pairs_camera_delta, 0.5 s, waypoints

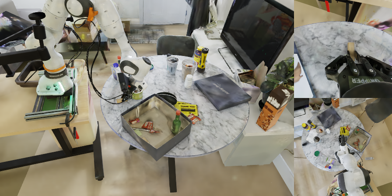R -163 4 1286, -48 64 59, -26 -75 61, 25. Camera 907, -1 -73 -68

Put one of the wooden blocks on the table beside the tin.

position x=+1 y=+2 z=+6 rotation rx=+0.1 ry=+0.6 rz=+0.5 grip=-25
